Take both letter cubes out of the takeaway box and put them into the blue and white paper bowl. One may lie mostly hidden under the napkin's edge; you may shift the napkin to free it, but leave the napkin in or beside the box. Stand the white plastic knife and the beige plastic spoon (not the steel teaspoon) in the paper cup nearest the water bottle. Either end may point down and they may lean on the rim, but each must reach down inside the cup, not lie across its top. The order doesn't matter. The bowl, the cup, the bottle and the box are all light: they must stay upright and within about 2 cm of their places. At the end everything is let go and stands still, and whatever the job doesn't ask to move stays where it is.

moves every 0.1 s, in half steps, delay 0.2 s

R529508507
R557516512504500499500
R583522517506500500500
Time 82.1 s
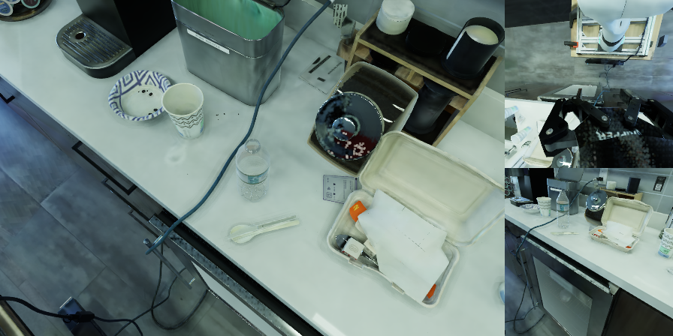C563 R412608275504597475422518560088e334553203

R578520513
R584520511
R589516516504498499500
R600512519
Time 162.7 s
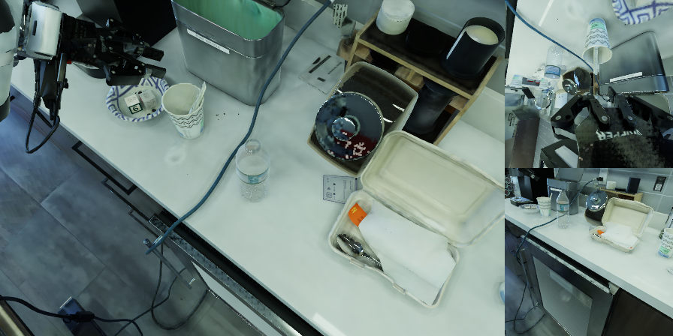C563 R452633371581556517480500598040e374545256

R503500497
R504502499
R504502501
hold
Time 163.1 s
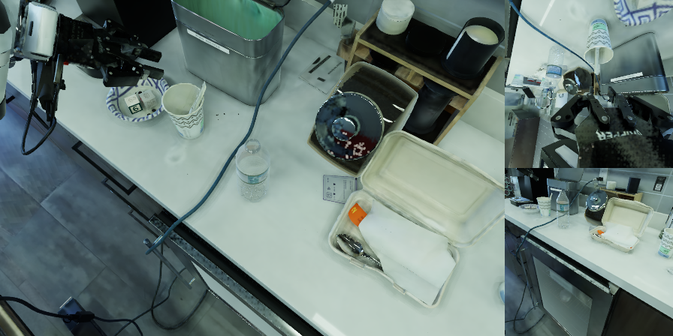C563 R452632370581556516480500598040e373544255

R501502504
R499502504
R499502504
R499502504
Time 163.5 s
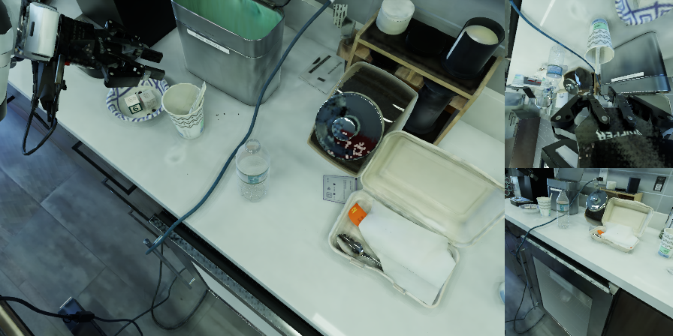C563 R452632369581556516481500598040e373544255

hold
hold
hold
hold
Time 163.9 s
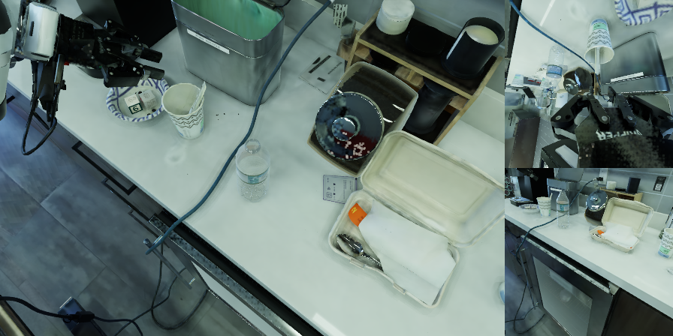C563 R452632370581556516480500598040e373544255

hold
hold
hold
hold
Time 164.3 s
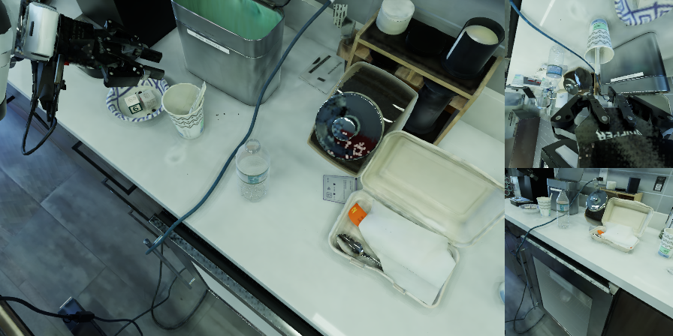C563 R452632370581556516480500598040e373544255

hold
hold
hold
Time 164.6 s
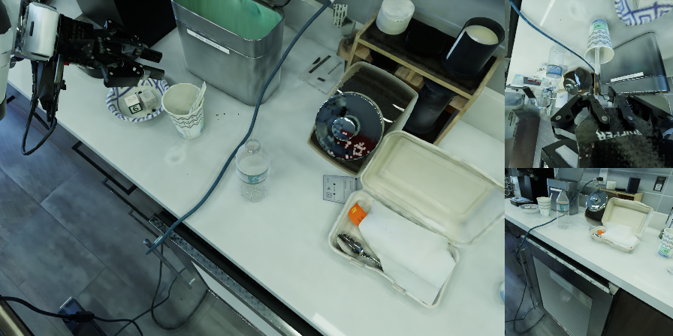C563 R452632370581556516480500598040e373544255

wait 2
R501498504
R501498504
R501498504
done
